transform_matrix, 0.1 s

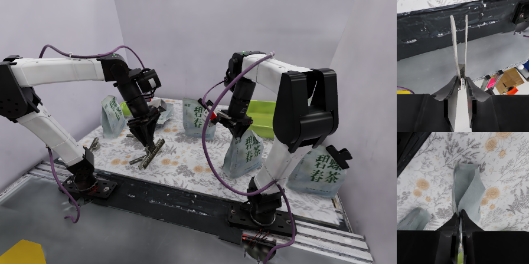R 175 -203 182, -20 18 -96, 73 68 -3, 0. L 72 68 197, -11 -38 -92, -4 -92 39, 12. Camera -365 -186 576, 80 17 -57, 20 -98 -1
right matrix: -0.649 0.733 -0.204 0.175 0.712 0.679 0.179 -0.203 0.270 -0.029 -0.962 0.182; gripper: 0.000
left matrix: 0.993 -0.040 -0.111 0.072 -0.080 -0.922 -0.380 0.068 -0.087 0.386 -0.919 0.197; gripper: 0.012

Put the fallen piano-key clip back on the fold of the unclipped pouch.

right matrix: -0.600 0.794 -0.098 0.183 0.757 0.603 0.253 -0.196 0.260 0.078 -0.963 0.204
left matrix: 1.000 0.006 0.008 0.083 0.008 -0.918 -0.397 0.070 0.005 0.397 -0.918 0.205; gripper: 0.000
